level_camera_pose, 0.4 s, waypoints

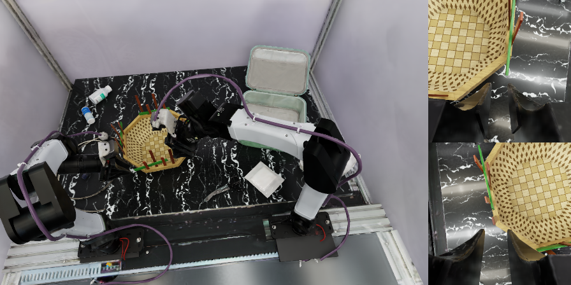R -131 674 396, -75 66 0, 1 1 100, 29. L -299 740 369, 83 47 28, 32 1 -95, 23. Camera 848, -1 85 53, 100 1 0
R467669349425566500501501600029 L425685342583547528532501405023

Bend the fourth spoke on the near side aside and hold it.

R467667350425566502503501600030 L428683341587542527529501404022
